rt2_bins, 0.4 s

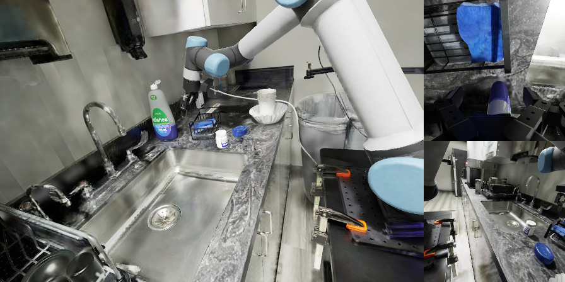R 731 -248 283, 35 -2 -94, -4 100 -4, 85. Camera 284 524 574, 37 -81 -46, -93 -35 -15

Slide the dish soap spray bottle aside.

0 149 131 148 133 67 122 0
